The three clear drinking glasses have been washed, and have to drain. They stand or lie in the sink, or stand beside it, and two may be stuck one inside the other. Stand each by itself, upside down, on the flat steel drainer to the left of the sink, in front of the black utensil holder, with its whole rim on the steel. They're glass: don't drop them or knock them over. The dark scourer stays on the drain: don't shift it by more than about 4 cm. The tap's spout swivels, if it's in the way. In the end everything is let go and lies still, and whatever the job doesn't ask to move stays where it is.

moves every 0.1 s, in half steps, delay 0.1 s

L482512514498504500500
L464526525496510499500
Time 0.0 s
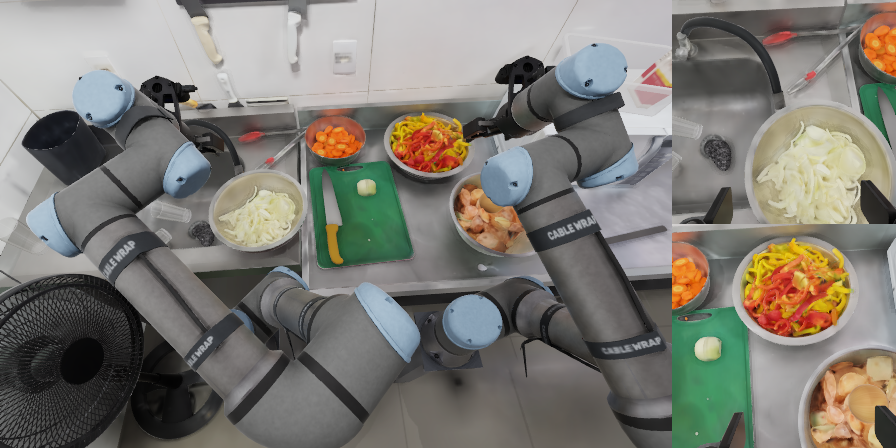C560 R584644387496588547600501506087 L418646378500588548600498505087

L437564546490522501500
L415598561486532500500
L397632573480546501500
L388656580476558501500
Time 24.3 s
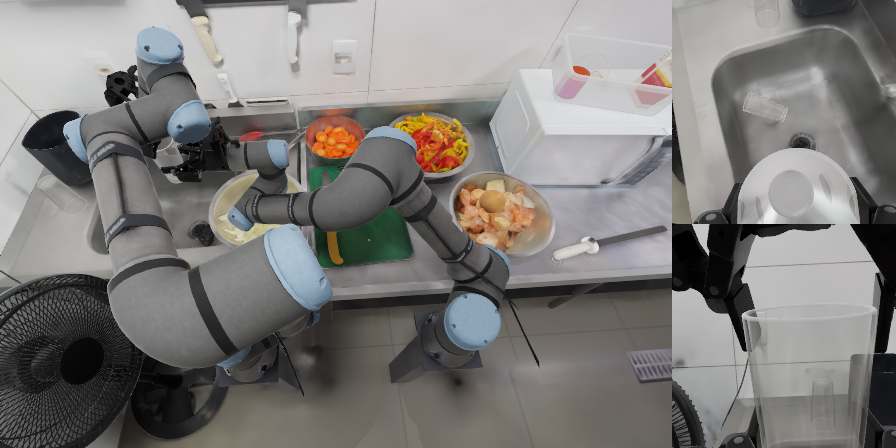C560 R380669394400500493493500600063 L383657395454588510520499598072

R501496504
R501496504
R501496504
R501496504
R501496504 L500500498500500502515
R501496504 L500500498500500502515
R501496504 L508472497500500502515
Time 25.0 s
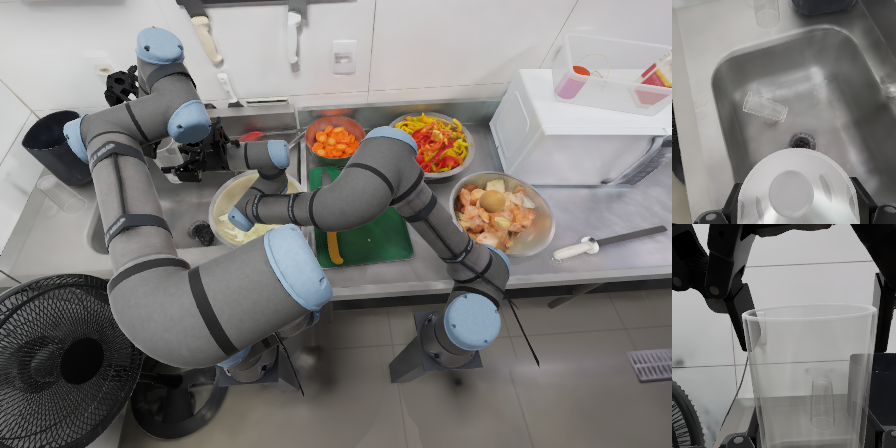C560 R381669394400500494494500600063 L383657395454588510520500598072

R501496504 L519444494500500500515
R501496504 L527416492500500500515
L533396492
R500496502480500499490 L529416492
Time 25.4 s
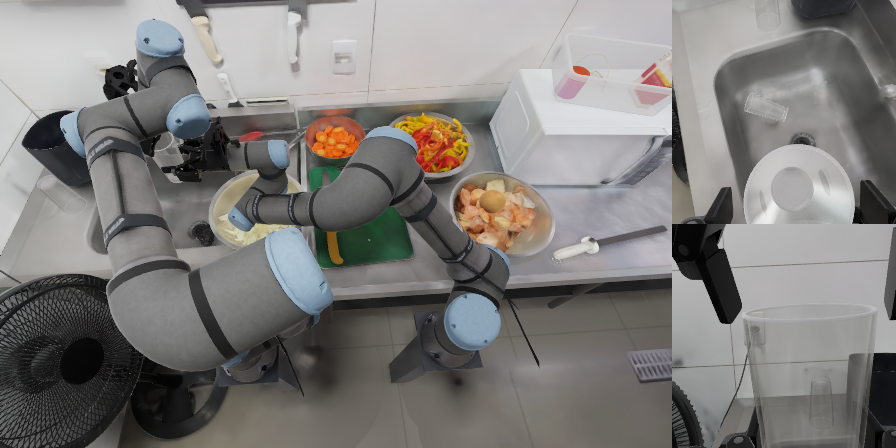C560 R381669394400500494494500600063 L384652395454588510520500598087

R500496502460500499490 L525440493
R500496500422500495490 L519464494
R500496500390500493490 L515482496
R500498500356500492490 L512490498
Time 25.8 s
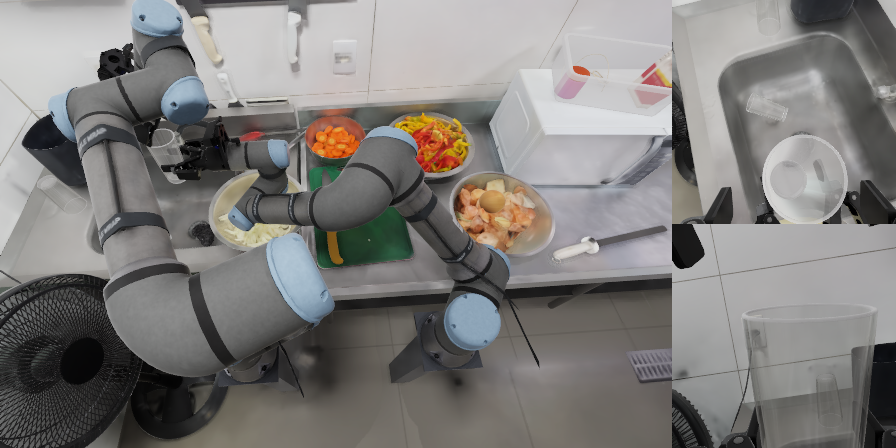C560 R381668394400500494494516599063 L388644394454588510520500598087

R500498500334500492490 L512496498
R500498500318500489490 L512498498
R500498498308500490490 L512498498
R500500498300500489490 L512500498
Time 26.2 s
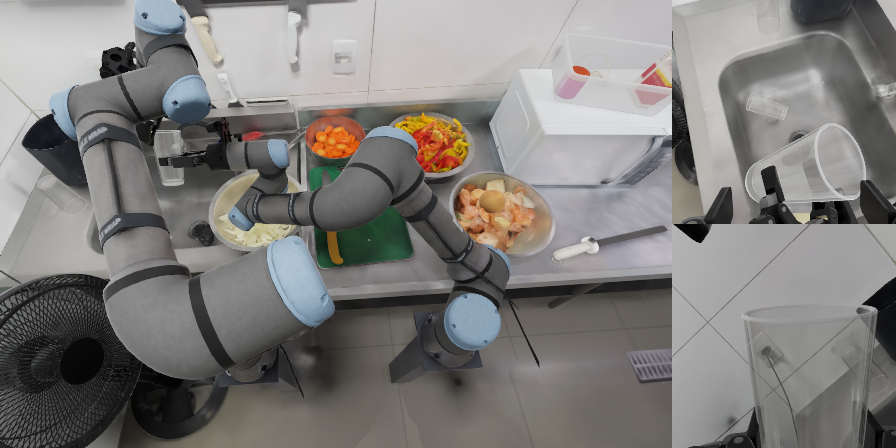C560 R381668394400500494496571571063 L389644394454588510520500598087

R500500498292500488490 L512500498
R500500498286500487490 L510502497
R500500498278500488490 L510502497
R500498498270500487490 L510502497
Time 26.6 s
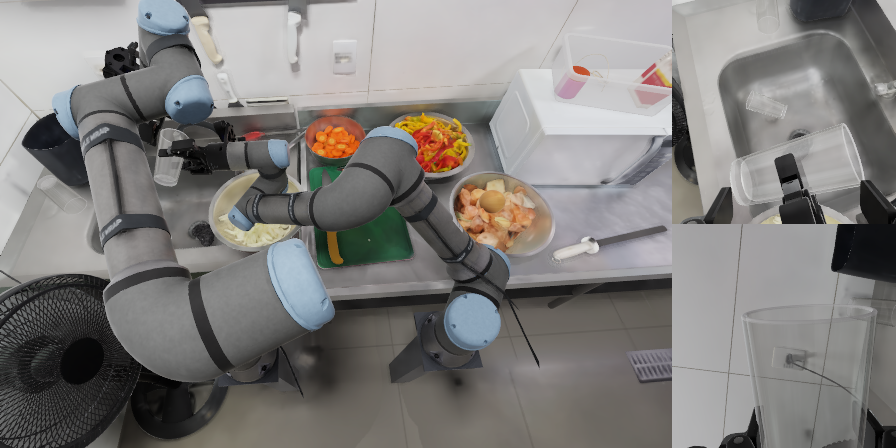C560 R381668394400501494500600508063 L391644394453588510520500598087

R498498498262500486490 L513502496
R498498498262500486490 L513502496
R498498498264500486490 L513502496
R498498498284500489490 L496526499
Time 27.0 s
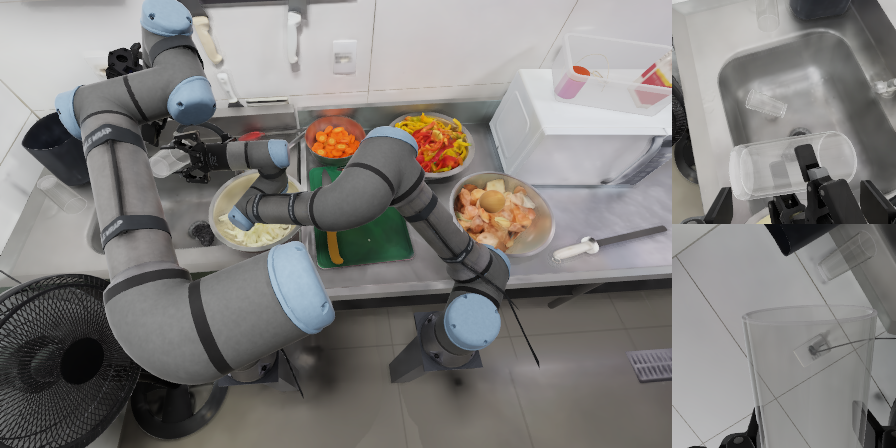C560 R381668394400500494504581442063 L392644394453588510520500598087

R498498500304500489490 L479548503
R498498500344500491490 L463574507
R498498500384500494490 L452592510
R498498500424500496490 L452592510
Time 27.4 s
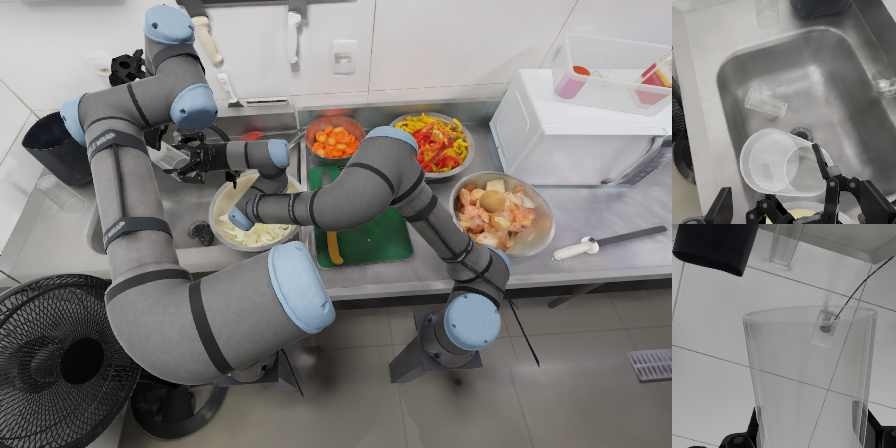C560 R381668394400500494506525403063 L390649394453588510520500598087

R500498500458500498490 L456584508
R500500500480500499490 L467560506
R500500500490500501490 L479538503
L488522500
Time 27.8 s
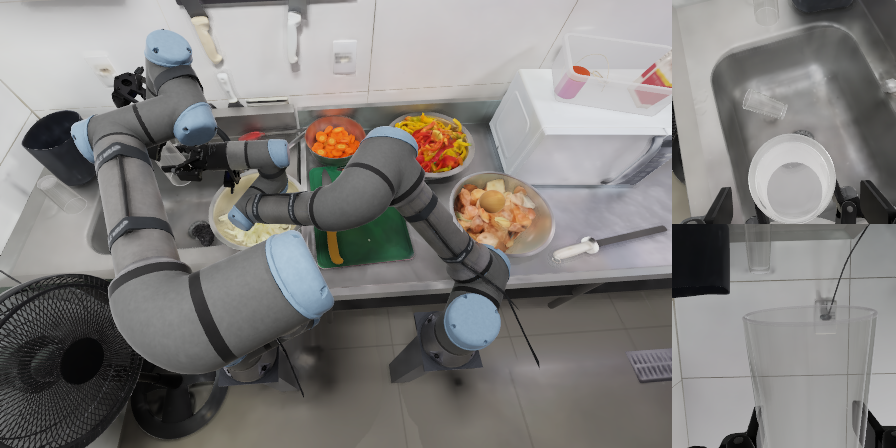C560 R381668394400500494506501400063 L385659395453588510520500598087

L494512501
L496506499
L498504500
hold
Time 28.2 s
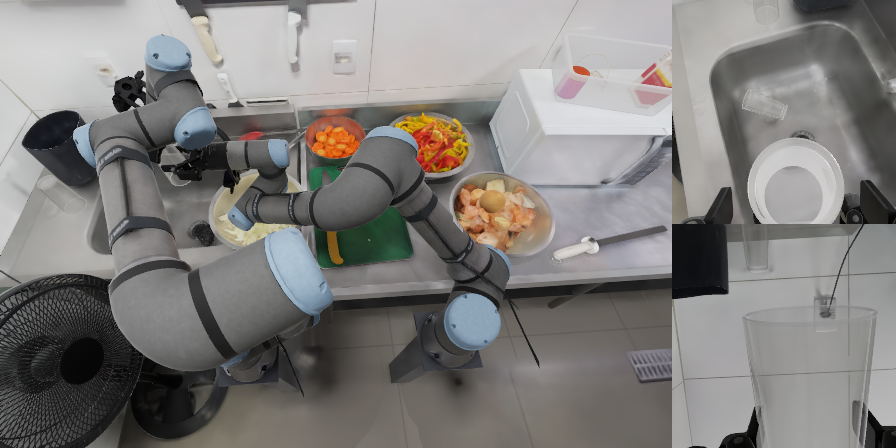C560 R381668394400500494506499400063 L384661395453588510520500598087

hold
hold
hold
hold
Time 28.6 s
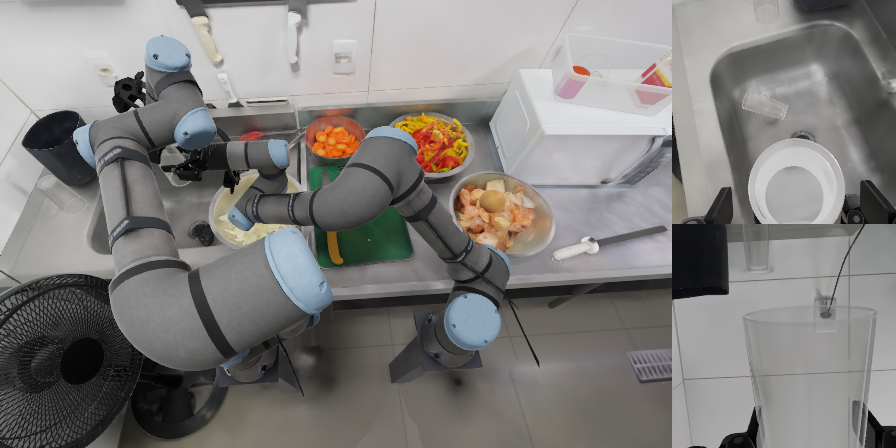C560 R381668394400500494506499400063 L384661395454588510520500598087

hold
hold
L494498501500500500460
L488498502500500500460
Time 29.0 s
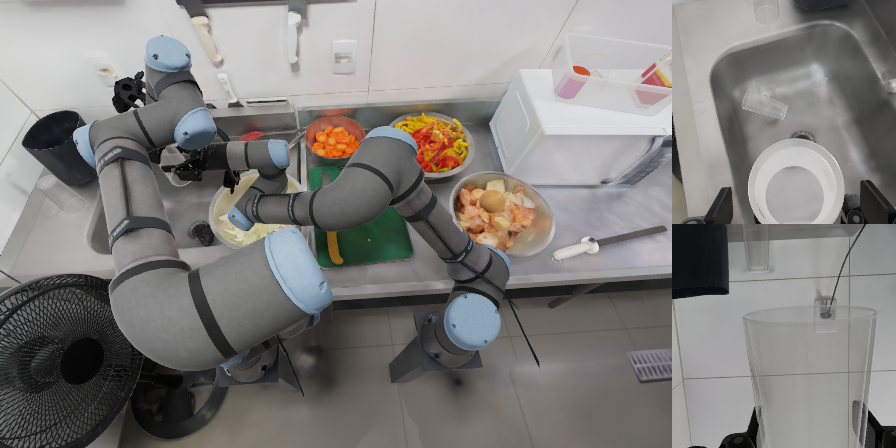C560 R381668394400500494506500400063 L384661395454588510520500598087

L488498502500500500460
L490498503
L494498501500500500460
L496498501500500500460
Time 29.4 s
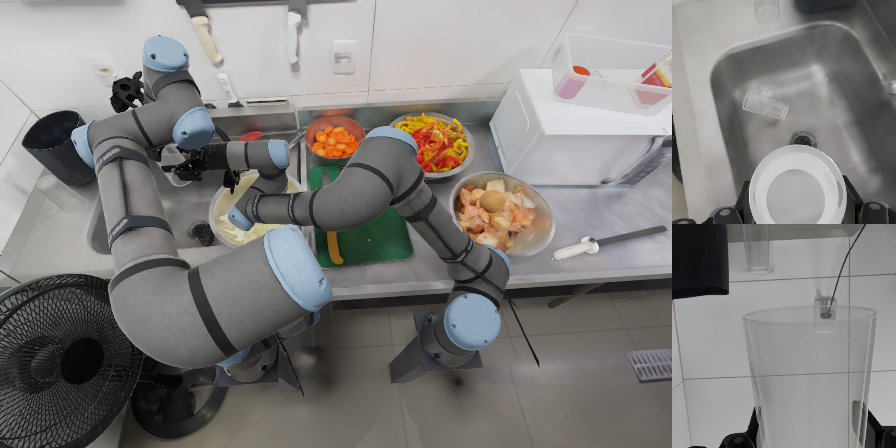C560 R381668394400500494506500400063 L383661395454588510520500598059

L496498499500500500460
L498498500500500500460
L498498500500500500460
hold
